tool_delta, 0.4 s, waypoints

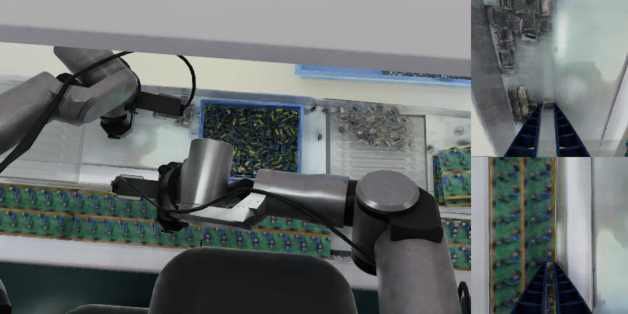R -133 1121 139, -34 94 2, 7 0 100, 9. L -214 1112 301, 0 100 1, -7 1 -100, 16. Camera 1127, 0 98 20, 100 0 0

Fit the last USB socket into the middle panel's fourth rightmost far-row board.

R500500500500500500512 L500500501500500500491
